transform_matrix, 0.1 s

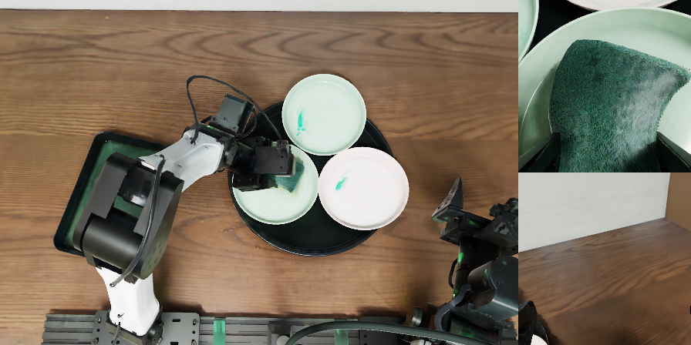R 225 -334 215, 93 -33 -16, -34 -94 -5, 96. L 320 13 34, 0 -61 -79, -100 8 -6, 54. Camera 25 31 899, 32 1 -95, 2 -100 -1
right matrix: 0.136 -0.341 0.930 0.225 -0.100 -0.939 -0.329 -0.334 0.986 -0.048 -0.161 0.215; gripper: 0.096
left matrix: -0.098 -0.995 -0.002 0.320 -0.785 0.078 -0.615 0.013 0.612 -0.058 -0.789 0.034; gripper: 0.054

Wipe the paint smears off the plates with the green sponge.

right matrix: 0.132 -0.347 0.929 0.226 -0.100 -0.937 -0.335 -0.337 0.986 -0.048 -0.158 0.223
left matrix: 0.095 -0.994 0.055 0.295 -0.811 -0.109 -0.575 0.019 0.578 0.010 -0.816 0.027; gripper: 0.037
